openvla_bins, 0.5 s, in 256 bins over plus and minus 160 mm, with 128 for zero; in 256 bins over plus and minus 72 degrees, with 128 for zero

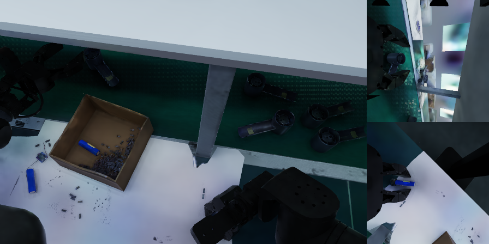R 86 265 705, -16 54 82, -55 -74 38, 43. L -342 -225 833, 47 -69 55, 88 43 -22, 82. Camera 770, 0 -45 -89

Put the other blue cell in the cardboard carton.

127 129 129 128 128 128 92 128 128 128 128 128 128 194
